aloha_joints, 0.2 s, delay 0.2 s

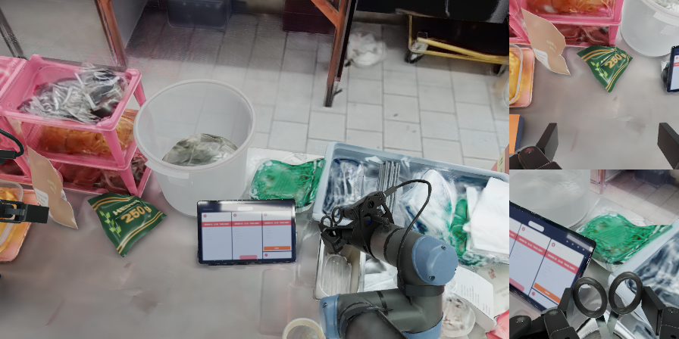R joints -75 -103 -129 9 111 -20, 574 -193 178, 57 52 -64, 68 -73 1, 63. L joints -45 -54 -111 -85 71 39, 372 368 413, 46 -1 -89, 3 -100 2, 88. Camera 16 -93 1121, 58 8 -81, 14 -99 0
[-0.780, -0.944, -1.934, -1.492, 1.234, 0.685, 1.00, -1.312, -1.794, -2.254, 0.150, 1.940, -0.350, 0.71]

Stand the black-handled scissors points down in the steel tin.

[-0.780, -0.944, -1.934, -1.492, 1.234, 0.685, 1.00, -1.311, -1.911, -2.297, 0.305, 1.939, -0.350, 0.52]
